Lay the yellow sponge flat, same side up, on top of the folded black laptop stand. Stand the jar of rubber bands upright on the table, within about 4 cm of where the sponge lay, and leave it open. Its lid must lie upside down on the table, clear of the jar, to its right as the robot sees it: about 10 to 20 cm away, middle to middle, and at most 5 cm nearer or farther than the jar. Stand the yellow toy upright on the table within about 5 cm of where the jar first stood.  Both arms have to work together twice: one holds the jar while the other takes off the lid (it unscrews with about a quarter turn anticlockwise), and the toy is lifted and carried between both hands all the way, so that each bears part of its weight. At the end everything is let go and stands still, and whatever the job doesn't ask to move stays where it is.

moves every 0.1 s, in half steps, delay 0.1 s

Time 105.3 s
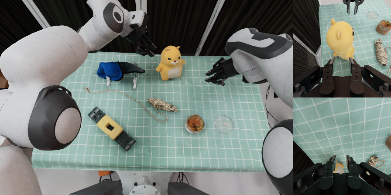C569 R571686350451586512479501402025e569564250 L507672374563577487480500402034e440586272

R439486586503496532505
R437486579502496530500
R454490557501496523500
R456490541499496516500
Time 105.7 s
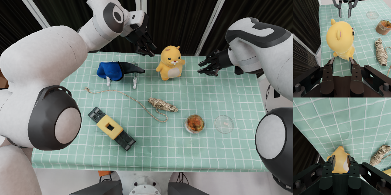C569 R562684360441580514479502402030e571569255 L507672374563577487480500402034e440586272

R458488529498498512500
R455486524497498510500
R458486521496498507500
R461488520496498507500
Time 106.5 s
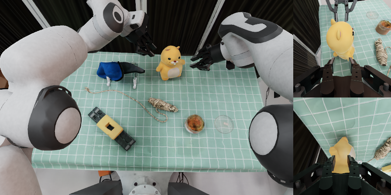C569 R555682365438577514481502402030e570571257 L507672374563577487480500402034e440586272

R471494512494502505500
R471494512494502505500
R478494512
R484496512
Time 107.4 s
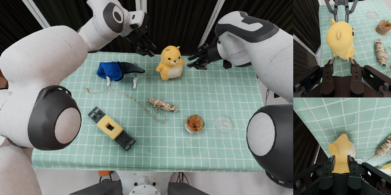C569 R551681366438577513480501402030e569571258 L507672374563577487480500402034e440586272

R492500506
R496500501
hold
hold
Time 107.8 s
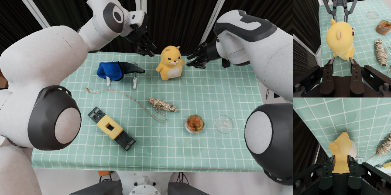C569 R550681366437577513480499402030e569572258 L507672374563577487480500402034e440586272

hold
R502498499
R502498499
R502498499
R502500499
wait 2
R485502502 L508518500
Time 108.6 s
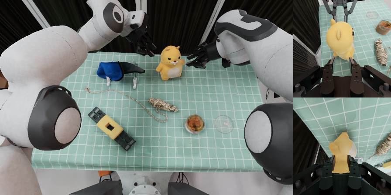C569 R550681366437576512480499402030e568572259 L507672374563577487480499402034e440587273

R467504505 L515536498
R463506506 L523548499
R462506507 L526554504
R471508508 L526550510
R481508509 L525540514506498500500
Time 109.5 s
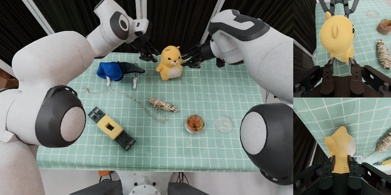C569 R543681366435576510482497402030e567572259 L512680371563576485479497402034e441589274

R483508514504502495500 L523512513506498500500
R483508516506502495500 L523512513506498500500
R485508516504504495500 L525512514506498502500
R485508514503504497500 L523512513506498502500
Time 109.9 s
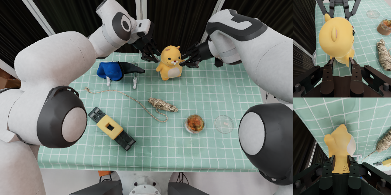C569 R542681367435576510482498402030e566572259 L513680371563576485479498402034e442590274

R488508513503504497500 L521512513
R488508513 L521512513
R488508513 L519512512
R488506513 L519512512
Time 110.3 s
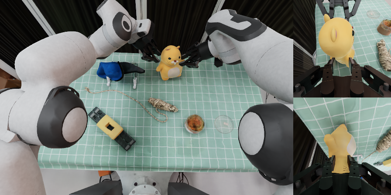C569 R542681367436576511481498402030e566572259 L514680371563576485479498402034e442590274

R486506511 L519512512
R488506507 L519510508
R487504502 L517510505
R487504500 L516508503
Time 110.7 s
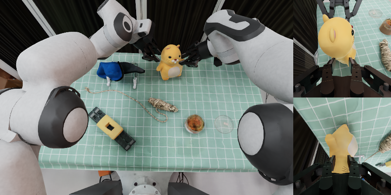C569 R542682368437577513480499402030e566572259 L514681372563577487480500402034e442590274

R487504500 L516508503
R487504500 L514508502
R487498500 L514500502
R488492498 L511494503
R490484499 L511488503
R490478499 L510482503
R490472497 L510476503
R493468496 L510470501
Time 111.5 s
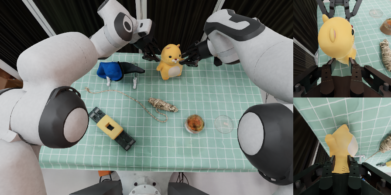C569 R542681369437577513479500402030e566572259 L514680373563577488480500402034e443590274

R497462491 L512466493
R499456483 L516462488
R505452476 L520458481
R512450468 L526458475
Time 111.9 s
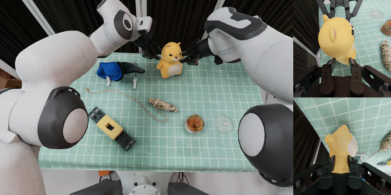C569 R543678370437577514478501402030e566571258 L515677374563577489481501402034e443589273

R514450460 L529460467
R514452452496494501500 L530460461
R507460454496494501500 L524470463
R500468458496494501500 L516478467
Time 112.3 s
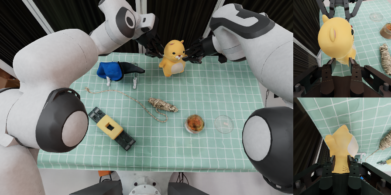C569 R546674369438577515478502402030e566569256 L518673373563577489481502402034e444587272

R494476463496494501500 L511484472
R492480464496494501500 L509488476
R493480467496494501500 L509490478
R493480469496494501500 L509490478
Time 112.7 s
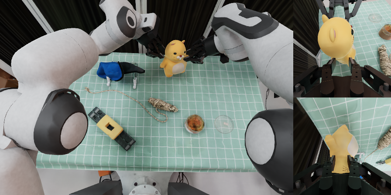C569 R546674368438577515478501402030e567568255 L518673372562577489480501402034e444585271

R492480471496494501500 L508488480
R492480471498494501500 L510488480
R492480471497494503500 L510488480
R509472455497494503500 L525482464
R525466439497494503500 L543478448
R544462421498494501500 L562474431
R557462408498494501500 L576472420
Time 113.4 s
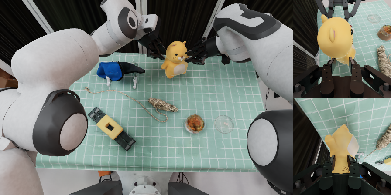C569 R549673365438577515477501403030e567566253 L521672369562577487479501402034e445584270

R561466399498492501500 L580476413
R560472397499492502500 L579482409
R556478396499492502500 L577488410
R552484397499492502500 L573494411
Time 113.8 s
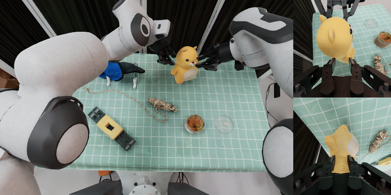C569 R561672356438577515477500403030e570562248 L533671359561578487479501402034e448579266

R541494404499490502500 L563502421
R533500412499490504500 L555508429
R517506428499490504500 L539514445
R508510440499492504500 L530518457497496497500
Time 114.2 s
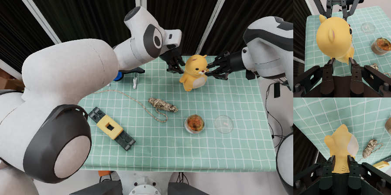C569 R570674347438577515477500403030e572560244 L541673350561578487478500402034e451576264

R498514449499492504500 L522520467497496495500
R496516457499492504500 L518522474499496496500
R494508465501492502500 L516512482
R496512472501494502500 L517514486
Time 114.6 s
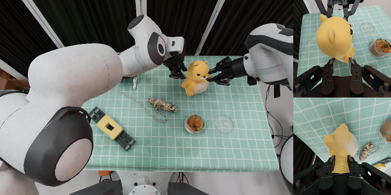C569 R571678343438577513478499402030e573560244 L543677346561578487480499402034e452576263

R497514476501494502500 L518514489
R498516479503494503500 L517516491
R498512480503496503500 L517512493502500494500
R498512480 L518512495502500494500
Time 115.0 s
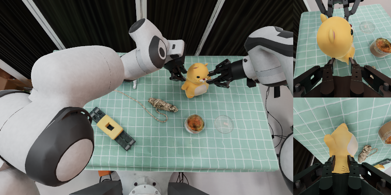C569 R571680342438577512479498402030e573561245 L543680345561578487480499402034e452577263

R497512482 L518512495502500494500
R497514482 L518514495502500492500
R497516482 L518518495502500492500
R495514482 L516516494502500494500
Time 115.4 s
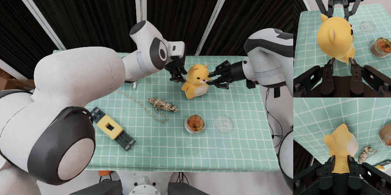C569 R572681342437577513479499402030e573561245 L544681345561578487481499402034e452577264

R495514482 L514514494
R495512482 L512512495
R494512484 L512510495
R494512484 L511508497
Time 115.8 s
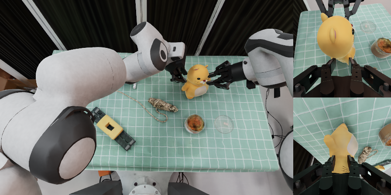C569 R572682342437577513479499402030e573561245 L544682345561578487481499402034e453578264

R494512484 L509508497
R494512484 L507504496
R494512484 L505502497
R494512484
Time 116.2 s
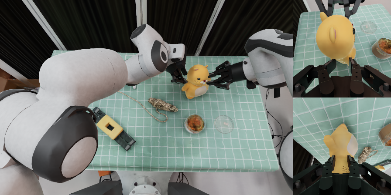C569 R572682342437577513479499402030e574561245 L546684344562577487480500402034e453578265

R494512484 L500494500
R494512484 L498494499
R493512483 L498494499
R493512483 L498494499
R503512482 L487494502
R515512479 L475494505
R525510478 L465494506
R534510477 L454494507
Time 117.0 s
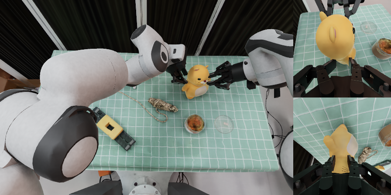C569 R573682341437577513479499402030e574561246 L545683345563577488480500402034e453578265

R541506475 L446494507
R545500476 L441492507
R547486476502494501507 L438482506
R547474476502494501507 L438472504
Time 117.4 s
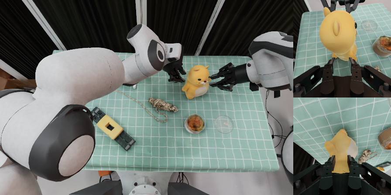C569 R577683340438577514477500403032e575562246 L541683347563577489481501402034e451577264

R545448474499492502525 L437446502498502501524
R547424470499492502520 L435424499498502501524
R552392467499492502540 L429396500498502501540
R555368464498494501536 L425378500497500503539
